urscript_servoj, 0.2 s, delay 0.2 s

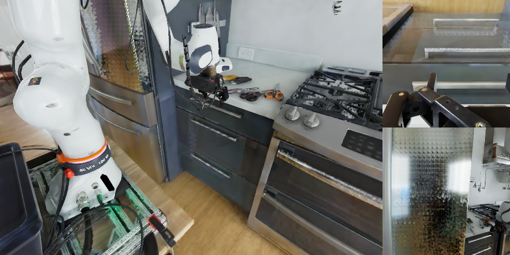R joints -27 13 24 -139 -10 167 -1, 558 -14 6, 26 2 -97, -9 100 0, 88. Camera -57 -517 426, 55 60 -58, 73 -69 -2
servoj([-0.4730, 0.2251, 0.4153, -2.4259, -0.1731, 2.9121, -0.0242])
rq_move(2)

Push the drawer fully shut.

halt
